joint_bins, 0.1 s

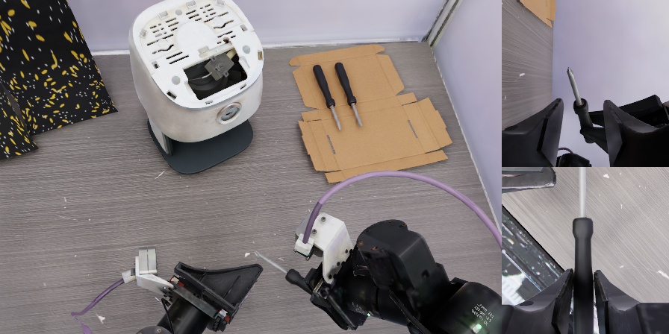R joints 37 50 50 -51 -11 -11, 160 -148 187, 38 53 -76, 80 -60 -2, 19. L joints -73 88 21 62 -38 -90, 189 -46 181, 82 -57 -6, 3 -6 100, 41. Camera -2 2 866, 47 -7 -88, -3 -100 7

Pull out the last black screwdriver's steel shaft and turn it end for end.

128 128 128 128 128 129 0 128 128 128 129 128 129 118
